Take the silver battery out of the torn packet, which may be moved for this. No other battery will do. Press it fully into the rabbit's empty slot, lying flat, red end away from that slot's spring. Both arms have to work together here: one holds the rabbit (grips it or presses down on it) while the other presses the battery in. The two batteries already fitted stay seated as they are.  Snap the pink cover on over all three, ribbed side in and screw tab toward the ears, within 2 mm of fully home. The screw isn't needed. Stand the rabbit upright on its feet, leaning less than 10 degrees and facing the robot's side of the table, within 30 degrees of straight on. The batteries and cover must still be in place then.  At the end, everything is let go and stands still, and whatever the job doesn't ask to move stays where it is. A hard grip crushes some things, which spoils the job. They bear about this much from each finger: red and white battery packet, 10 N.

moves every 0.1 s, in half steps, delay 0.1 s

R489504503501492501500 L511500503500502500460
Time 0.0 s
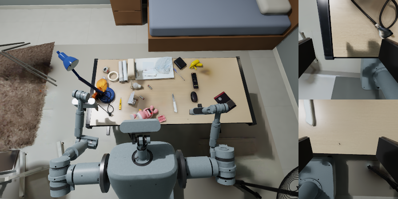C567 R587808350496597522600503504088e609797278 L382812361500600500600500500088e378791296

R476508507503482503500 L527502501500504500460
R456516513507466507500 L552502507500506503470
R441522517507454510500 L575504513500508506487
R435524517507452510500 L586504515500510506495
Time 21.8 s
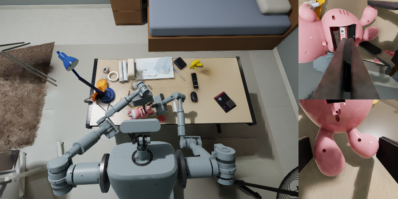C567 R497843367436576488475494597089e558793291 L486819365509598481596497529000e417766322

R530472504 L477434509517518452500
R533472496503500492500 L475438511518520445500
R535476484504500484500 L477442511521522439500
R538480476507498476500 L482462510518518448500
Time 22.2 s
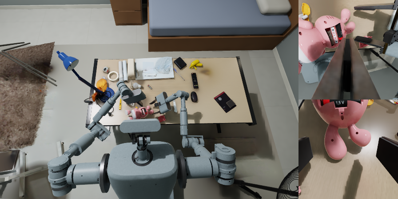C567 R504837367440579490475494597089e562794291 L482804367545589490589456511000e400777317

R541486465506498469500 L484478507514514455500
R541486462507498467500 L489482506514514458500
R542486463508498469500 L492486506513516459500
R542486460507498467500 L493488507514516455500
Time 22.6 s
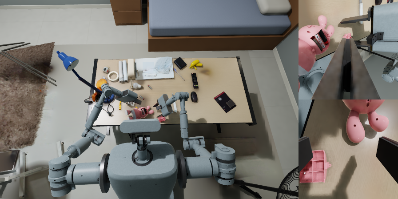C567 R513833359459591493472495596089e564796288 L480797369573568492568427492000e390785307

R542488460507498467500 L494490508515516453500
R538490465507498470500 L493492507514516452500
R535490467507498470500 L494490508515518450500
R524502479507498473500 L494490508514518452500
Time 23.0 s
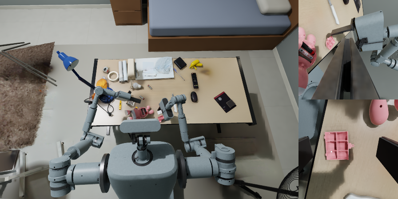C567 R522831351483598497470498595089e566798285 L479795370591539486534410474000e387789301

R514514489506498475500 L493490510514516452500
R507514493503498483500 L496492510510512465500
R500510500503498492500 L499492507506508477500
R500504500e487500493 L500494503503504489500
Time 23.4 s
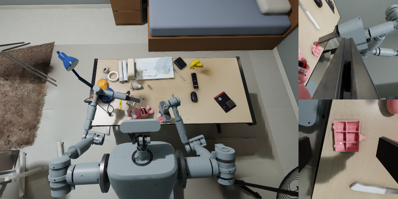C567 R525834348499600500468500595089e566798285 L478794371597511478502407464000e389788302

Re487500493
hold
hold
hold
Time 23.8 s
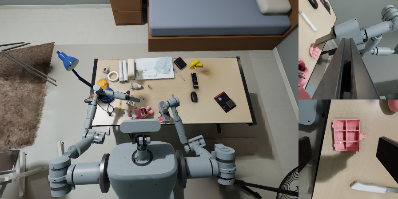C567 R525834348500600500469500595089e565798284 L478794371597509477499407463000e390787304

R508510503500500500474
R514520506500500500474
R521532507500500500490
R524542507
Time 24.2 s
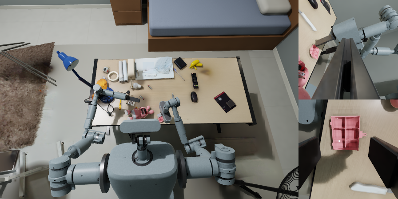C567 R527837349500600501469499595065e566799283 L478794371597508477499407463000e390787304

R516540504
R506534500e493504482
R501524499e486502483
R499516496
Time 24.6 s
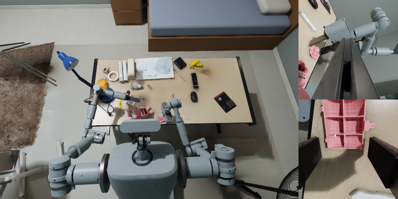C567 R530845350500600501469499595064e568800280 L478794371597508477499407463000e390787304

R499508499
hold
hold
hold
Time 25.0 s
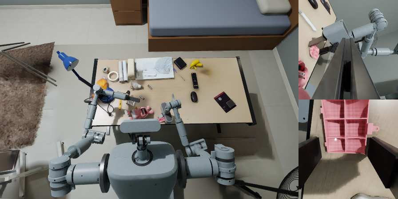C567 R530846350500600501469499595064e568800279 L478794371597508477499407463000e390787304

R500500500500500500495
R500500503500502500495
R500500503500502500495
R500500500500500500495
R500500500500500500495
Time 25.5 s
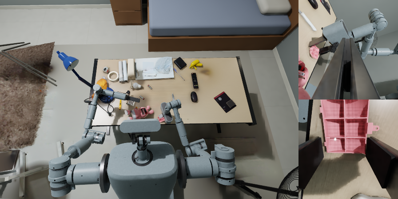C567 R530846350500600500469500595058e568800279 L478794371597508477499407463000e390787304

R500500500500500500495
R500500500500500500495
R500500500500500500495
R500500500500500500495
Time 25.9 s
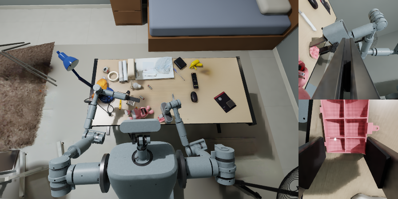C567 R530846350500600500469500595052e568800279 L478794371597508477499407463000e390787304

R500500500500500500495
R500500500500500500495
R500500500500500500495
R500500500500500500495
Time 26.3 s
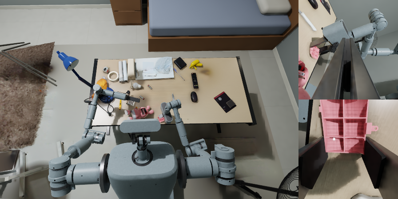C567 R530846350500600500469500595047e568800279 L478794371597508477499407463000e390787304

R500500500500500500495
R500488500500500500495 L500500500500498500540
R500476500500500500507 L500500500500500500540
R493458504503502514500 L500502500500500500540
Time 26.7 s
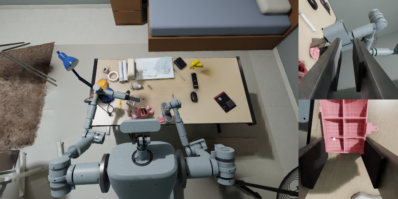C567 R530845350500600500469500595046e568800279 L478793371597508477499407463025e390787304

R487444507507504527500 L501500501500500500538
R483440511511508540500 L500500500500500500522
R477444511511510551500
R477446511511510554500
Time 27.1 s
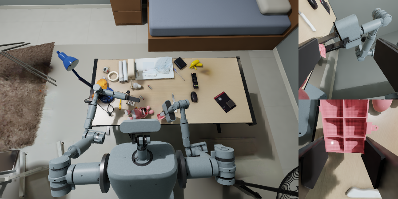C567 R525832352476597507475487596046e567800275 L478793371597508477499407463074e390787304

R476448513513510555500 Le487498501
R470452513513510555500 Le484498501
R467456513511510554500
R465460516513510552500
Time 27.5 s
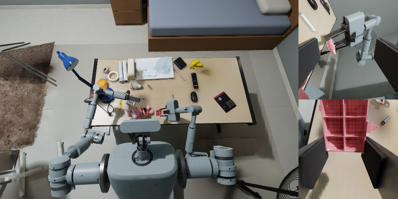C567 R519821356439577519491469595046e566802264 L478793371597508477499407463074e388787304

R460462517513510552500e490500451
R456466518511508554500e491498458
R456472521511508554500
R452470523510508555500
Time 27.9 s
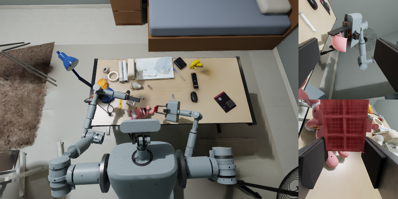C567 R510812361415543531512459590046e562801254 L478793371597508477499407463074e388787304

R451468521510508555500e473492479
R452468523511510554500e480494486
R453470521511508554500
R449470523510506547500
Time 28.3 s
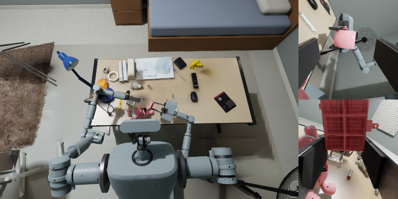C567 R500805366408502540536461585046e554799251 L478793371597508477499407463074e388787304

R445470527509506540500
R455480523504504521500e499500513
R466490517e523510503
R483498503
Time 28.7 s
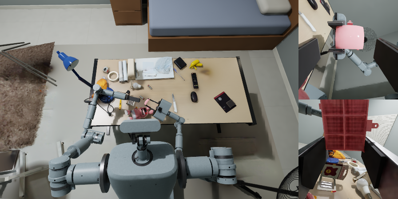C567 R490799371412479543548465581046e548797254 L478793371597508477499407463074e388787304

R496500499
hold
hold
L508500497501502501500
L518498496
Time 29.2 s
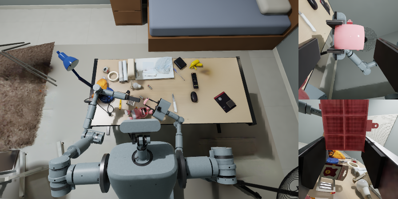C567 R489799372412479543548465581046e550797254 L478793371597508477499407463074e388787304

L531498494503504500500
L544498493503508500500
L540498491
L533498493
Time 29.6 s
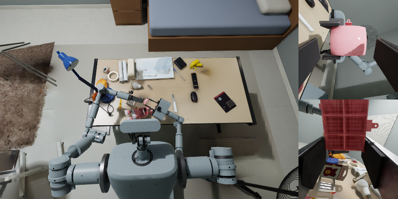C567 R489799372412479543548465581046e550797254 L485793370596509474498408461074e391786306

L521502493
L513502496
L507500499e492498503
Le489498503
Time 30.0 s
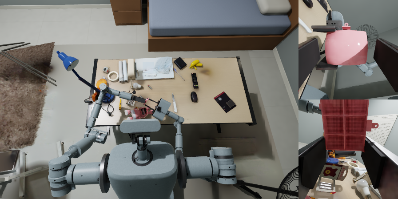C567 R489799372412479543548465581046e550797254 L489792369596509473498408461074e394785306

hold
hold
hold
L501502499497506497495
L501504499494510494495
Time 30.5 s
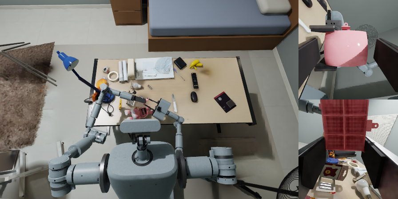C567 R489799372412479543548465581046e550797254 L490793369596509472497408462072e393785307

L501504501497506497495
L500498503500500500495
L500498500500500500495
L500500500500500500495
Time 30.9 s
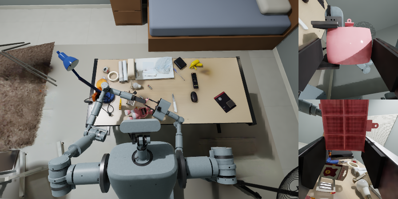C567 R489799372412479543548465581046e550797254 L490793369595507469494407463064e394783309

L500500500500500500495
L500500500500500500495
L500500500500500500495
L500500500500500500495
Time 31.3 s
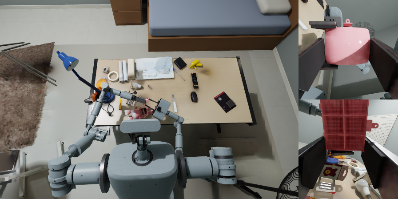C567 R489799372412479543548465581046e550797254 L490793368595506469494407464057e394783309

L500500500500500500495
L500500500500500500495
R501500501500500500540 L500500500500500500507
R503500500500500500540 L499500499
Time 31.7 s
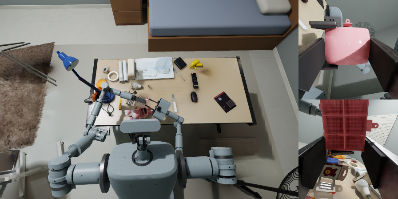C567 R489799372412479543548465581054e550798254 L490793368595506469494407464057e394783309

R504500499500500500526 L499500501
R506502497500500500505e534512494 L497500503
R531508486e552518482 L489498503
R557518472 L483498506
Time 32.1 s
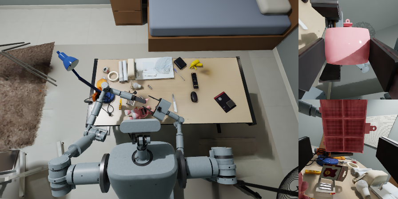C567 R490799371412479543547465581088e554799253 L490793369595506469494407464057e393783310

R558524482497492489500 L479506504507502510500
R549526490494484480500 L479512501513504518500e469488514
R541526501494480472500 L489520494521508530500
R531528511494476466500 L499530487530512538500
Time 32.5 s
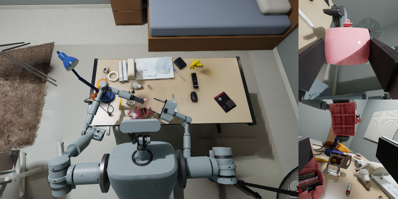C567 R502804368407489536537464586088e566802255 L485795369593518467503410457057e389781311

R528528517494472463500 L503528486531514540500
R527528521493472462500 L504528484531514542500
R527528521494472460500 L506528486531514542500e517488514
R527528521494472460500 L506528486533512541500e528492511
